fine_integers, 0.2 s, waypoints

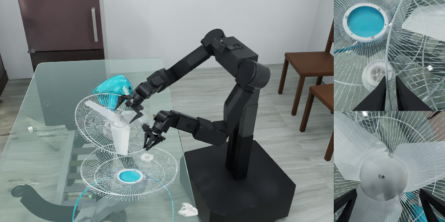R 610 14 161, 69 0 -72, 52 -69 50, 99. L 548 188 64, 66 30 -69, 41 -91 0, 14. Camera 907 1487 1201, -28 -78 -56, -94 34 0
60974,1377,16061,24528,10492,9858,9908,54782,18846,6394,-26878,-5750,-11442,1449

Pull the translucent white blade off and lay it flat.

61096,1458,14350,24514,10586,9544,9892,54655,18844,6207,-26838,-5723,-11375,0
